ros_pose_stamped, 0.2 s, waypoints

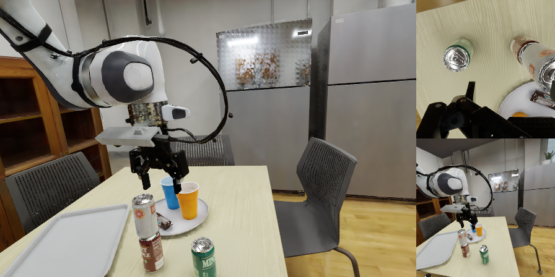R 421 -57 242, 2 -1 -100, 11 99 -1, 86. Camera -16 -327 485, 93 30 -24, 28 -96 -8
pose: {position: {x: 0.4209, y: -0.0575, z: 0.2421}, orientation: {x: 0.055, y: 0.998, z: -0.006, w: 0.010}}
gripper: {position: 0.0863}

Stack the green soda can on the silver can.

pose: {position: {x: 0.4151, y: -0.1348, z: 0.2136}, orientation: {x: 0.043, y: 0.999, z: 0.002, w: 0.000}}
gripper: {position: 0.0868}
